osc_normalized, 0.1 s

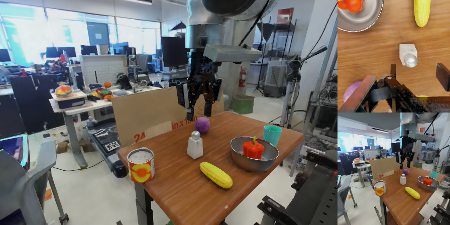R 563 119 130, 0 2 -100, 5 100 2, 60. Camera 266 426 293, 77 -54 -34, -57 -82 -1

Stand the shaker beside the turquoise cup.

[0.000, 0.000, 0.000, 0.000, 0.000, 0.000, -0.38]
